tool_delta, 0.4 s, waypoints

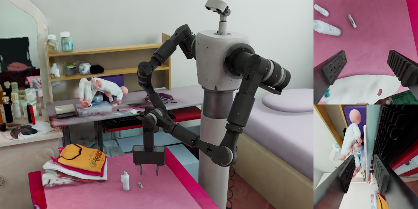R -107 797 1996, -76 -1 65, -1 100 0, 29. L -34 876 1466, 1 99 17, 100 0 -9, 70. Camera 1017, 0 34 94, 100 0 0

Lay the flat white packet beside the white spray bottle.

R505502522500500499501 L500500500500500500501
